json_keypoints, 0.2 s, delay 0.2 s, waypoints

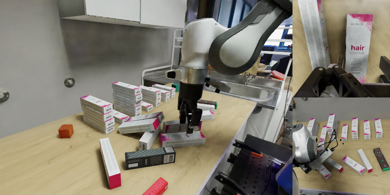R 350 102 70, 0 0 -100, -77 64 0, 65. Camera 135 569 365, 62 -70 -35, -75 -66 2
{"arm": {"points": [349.8, 101.7, 190.3, 382.9, 74.9, 70.4, 317.6, 129.2, 70.3]}}

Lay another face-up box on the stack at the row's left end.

{"arm": {"points": [353.7, 102.5, 149.9, 387.1, 75.8, 30.0, 321.6, 130.5, 29.9]}}
